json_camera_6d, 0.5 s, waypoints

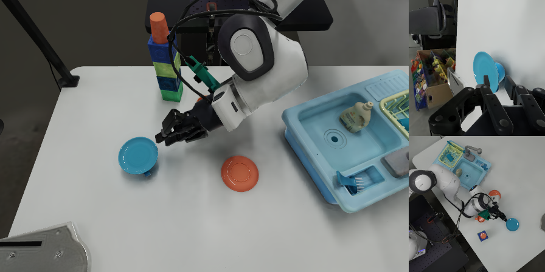R -97 8 539, -82 43 38, 51 27 82, 31. Camera 558, 0 -46 -89
{"arm": {"position": [-0.097, 0.008, 0.539], "rotation": [-0.248, -0.863, 0.439, 0.514, 0.267, 0.815], "gripper": 0.031}}

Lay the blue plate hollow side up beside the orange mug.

{"arm": {"position": [-0.119, 0.032, 0.552], "rotation": [-0.271, -0.858, 0.437, 0.492, 0.266, 0.829], "gripper": 0.032}}
